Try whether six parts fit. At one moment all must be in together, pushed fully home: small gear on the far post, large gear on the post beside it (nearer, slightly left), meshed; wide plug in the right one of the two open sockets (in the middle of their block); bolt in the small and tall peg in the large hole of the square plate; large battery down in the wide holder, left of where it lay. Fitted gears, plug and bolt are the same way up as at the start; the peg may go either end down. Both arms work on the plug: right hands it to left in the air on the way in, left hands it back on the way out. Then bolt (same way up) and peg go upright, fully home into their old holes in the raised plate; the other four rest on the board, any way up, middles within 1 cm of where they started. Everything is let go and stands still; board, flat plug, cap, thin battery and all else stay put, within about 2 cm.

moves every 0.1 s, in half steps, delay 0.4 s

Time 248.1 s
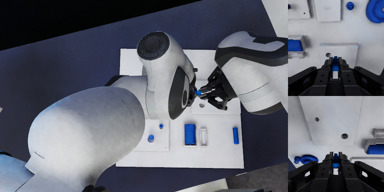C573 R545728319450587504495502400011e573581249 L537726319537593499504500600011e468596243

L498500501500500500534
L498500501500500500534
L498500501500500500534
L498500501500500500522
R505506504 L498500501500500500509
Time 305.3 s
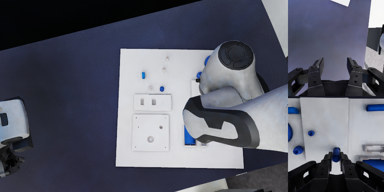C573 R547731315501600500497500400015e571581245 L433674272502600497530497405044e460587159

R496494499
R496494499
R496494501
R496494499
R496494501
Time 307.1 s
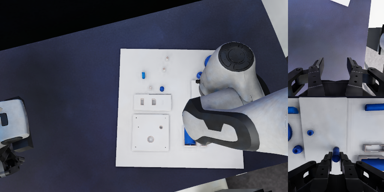C573 R546731314500600501497501400015e571581244 L433674272502600497530497405044e460587159

R502508501
R501510502
R501510502
R499510504
R499510504
R499510504
R499510504
R499510504
R499510504
R499510504
R499510504
R501508504
R501508504
R501506504
R501502504
R503500505
R503500505
R503496505
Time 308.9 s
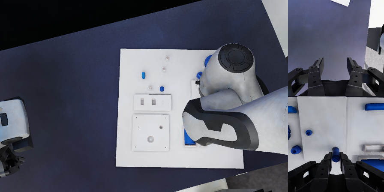C573 R546732314500600500498500400015e570581245 L433674272502600497530497405044e460587159

R503492505
R501492504
R501492504
R501496502
R501498502
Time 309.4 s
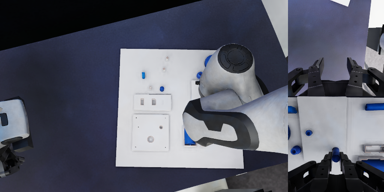C573 R546732314500600501497501400015e570581246 L433674272502600497530497405044e460587159

R501500502
R501502502
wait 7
R499506504
R496514505
R497516503
R499518504
R499516504
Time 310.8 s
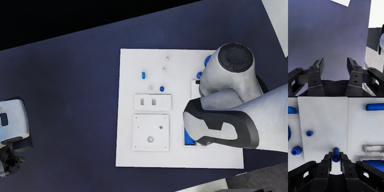C573 R546732314500600501497501400015e570581247 L433674272502600497530497405044e460587159

R499514502
R498514501
R498512501
R498508501
R499508502
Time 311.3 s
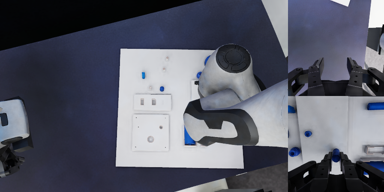C573 R546735314501600500497500400015e570582250 L433674272502600497530497405044e460587159

R499508502
R499508502
R499508502
R499508502
R499508502
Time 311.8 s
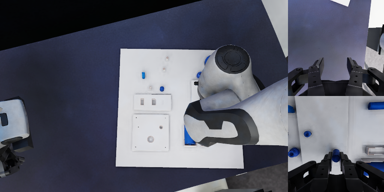C573 R546735314501600500497500400015e570582251 L433674272502600497530497405044e460587159

R499508502
R500504500499498502531
R501500498499498502531
R501500498499498502531
R499500498499498502522
R499500498499498502510
hold
R499488498
R499478498
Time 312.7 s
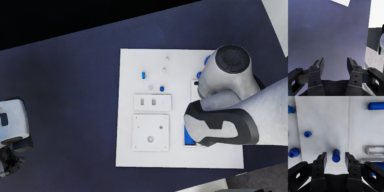C573 R547735314501600500497500400045e570582251 L433674272502600497530497405044e460587159

R499460496
R500442494
R485440456500498500539
R468442419502498501539
R449458376502498501539
R444472348502496499526
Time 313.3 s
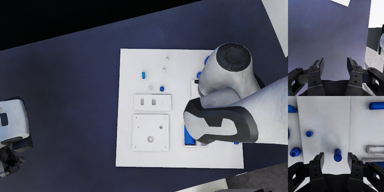C573 R546734315500600499497499400046e570582248 L433674272502600497530497405044e460587159

R459500360504498499514
R475520385
R494536430506502500500
R506548462
R508546479
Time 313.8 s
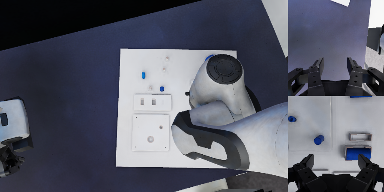C573 R538730302500600498499498400084e569580238 L433674272502600497530497405044e460587159

R506544487
R505532491
R504520493
R502510494
R499502498
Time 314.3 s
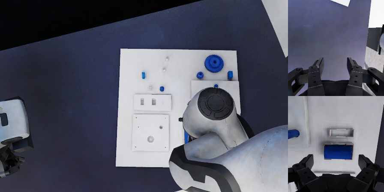C573 R535736292500600501499501400085e567580237 L433674272502600497530497405044e460587159

hold
hold
hold
hold
hold
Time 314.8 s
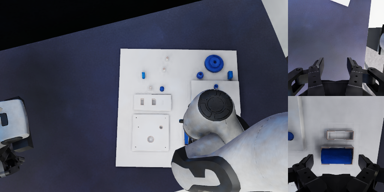C573 R536739291500600500498500400085e566581243 L433674272502600497530497405044e460587159

hold
hold
hold
hold
hold
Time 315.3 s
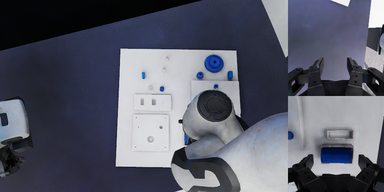C573 R536739291500600500498500400085e566581243 L433674272502600497530497405044e460587159

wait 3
R501500498500500500460
R501500498500500500460
R501500498500500500460
R500498500500500500460
R500498500500500500460
R500500500500500500460
R500500500500500500460
hold
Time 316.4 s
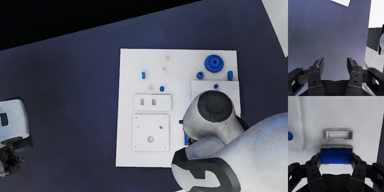C573 R536739291500600500498500400055e566581243 L433674272502600497530497405044e460587159

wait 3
R501488496
R504478495
R504464495
R504450495
R514436495
R522426496
R535434501
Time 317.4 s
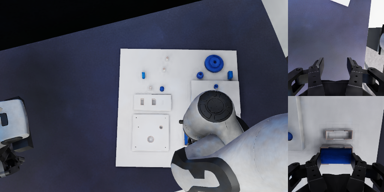C573 R536739291500600500497500400055e566581241 L433674272502600497530497405044e460587159

R565458499
R608480500
R632504501504498495490e275632308
R646518503504498495490e234686326
R623534506506498493490e269660389
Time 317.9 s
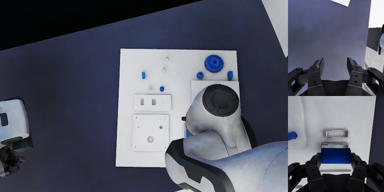C573 R537731290499600498497498400055e565581226 L433674272502600497530497405044e460587159

R592544513506498491490e316626452
R554538515506498491490
R509530511
R476518510502496507490
R468508512504494509490
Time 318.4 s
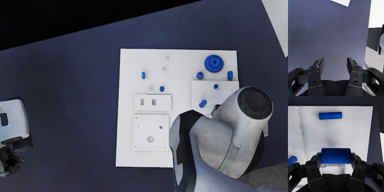C573 R557735288500600498496498400055e538594204 L433674272502600497530497405044e460587159

R470502512504496509490
R474500514504496509490
R476500512504496509490
R476500512502496509490
R479502509502496507490
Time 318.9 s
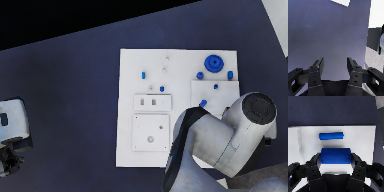C573 R561738288504600499496499400055e526603205 L433674272502600497530497405044e460587159

R484502506
R491502502
hold
hold
hold
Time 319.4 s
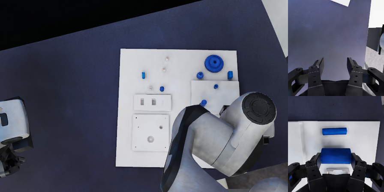C573 R559738290501600501498501400055e526603205 L433674272502600497530497405044e460587159

hold
hold
hold
R500504500
R501508502
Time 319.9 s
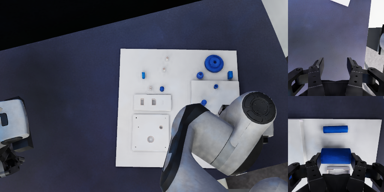C573 R558738290500600500498500400055e526603205 L433674272502600497530497405044e460587159

R501508502
R503504503
R501500502500500500530
R500500500500500500530
R500500500500500500530
R500500500500500500524
R500500500500500500512
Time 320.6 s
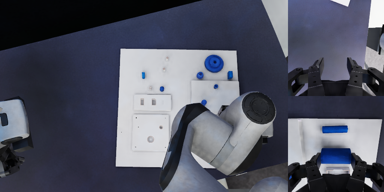C573 R558739290500600500498500400055e525603206 L433674272502600497530497405044e460587159

hold
hold
R500488500
R500478500
R500456500
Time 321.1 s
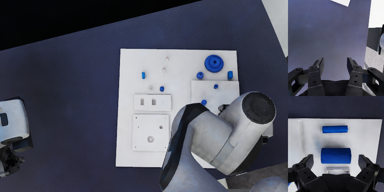C573 R558739290500600500498500400085e525603206 L433674272502600497530497405044e460587159

R502438499
R506404508
R510376517503500490500
R512358530506502487500
R509352534508502488500
R508368531506502487500
R508386525506504487500e492554446
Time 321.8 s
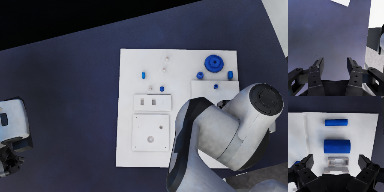C573 R555731291494600497499497400085e529603200 L433674272502600497530497405044e460587159

R511418513503504488500
R511442505501504490500
R514466495498504491500
R515478492498506491500
R517484490499506489500
